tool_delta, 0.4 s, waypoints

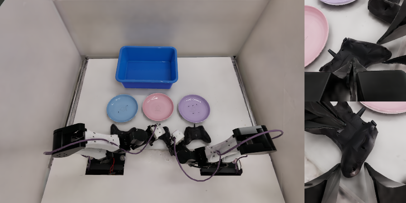R 89 929 263, -58 35 74, 79 0 62, 40. L 34 897 300, 80 35 48, 48 11 -87, 3. Camera 967, -1 87 49, 100 1 0

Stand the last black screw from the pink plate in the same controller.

R500500500500500500498 L483500496500497501497
